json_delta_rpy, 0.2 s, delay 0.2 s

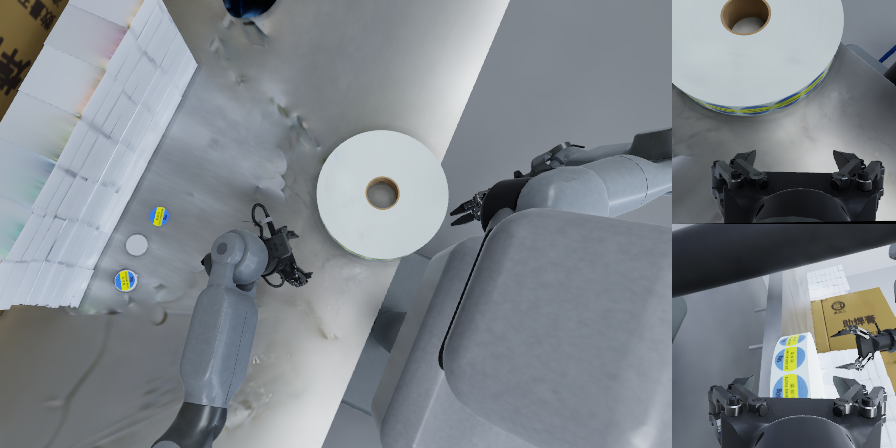R 19 -302 36, 67 72 -17, 26 -1 97, 89. L 309 -72 94, -28 -27 -92, -71 70 1, 89. Camera 193 10 1230, 7 -15 -99, -92 -40 0

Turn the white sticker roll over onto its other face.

{"left": {"position": {"x": -6.6, "y": 12.7, "z": 5.5}, "rotation": {"roll": 0.0, "pitch": 0.0, "yaw": 1.2}}}
